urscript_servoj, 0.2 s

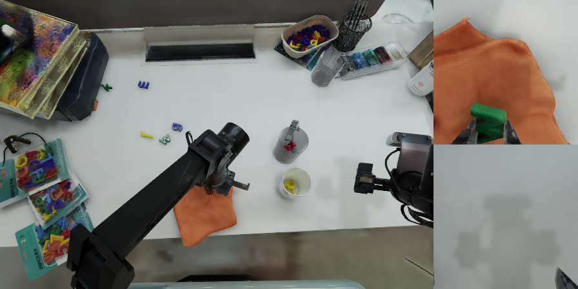R joints -11 70 64 -53 -1 -1, 298 -360 168, 49 -9 -87, -19 -98 0, 88. L joints -40 130 114 -73 0 -18, 327 5 49, -1 -1 -100, -40 -92 2, 21. Camera 158 11 755, 37 -3 -93, -6 -100 0
servoj([-0.1977, 1.2148, 1.1230, -0.9323, -0.0189, -0.0117]) # right
rq_move(1) # right
servoj([-0.6992, 2.2728, 1.9883, -1.2731, -0.0082, -0.3147]) # left
rq_move(194) # left

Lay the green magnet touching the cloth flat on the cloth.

servoj([-0.7054, 2.2812, 1.9733, -1.2488, -0.0144, -0.3219]) # left
rq_move(212) # left
